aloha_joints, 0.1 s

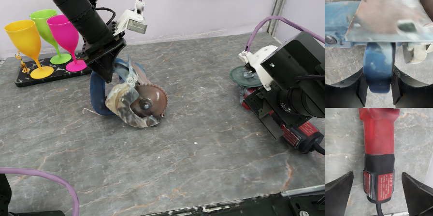R joints 44 48 23 -32 38 2, 197 -257 88, 73 -13 -67, 30 -82 49, 80. L joints -21 105 88 -63 22 60, 334 141 133, 2 -42 -91, -99 -11 3, 35. Camera -144 24 441, 73 -2 -68, -6 -100 -4
[-0.371, 1.830, 1.535, -1.095, 0.388, 1.054, 0.40, 0.763, 0.842, 0.406, -0.566, 0.661, 0.034, 0.91]

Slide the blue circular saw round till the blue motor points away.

[-0.364, 1.832, 1.549, -1.106, 0.340, 1.051, 0.00, 0.763, 0.842, 0.406, -0.566, 0.661, 0.034, 0.92]
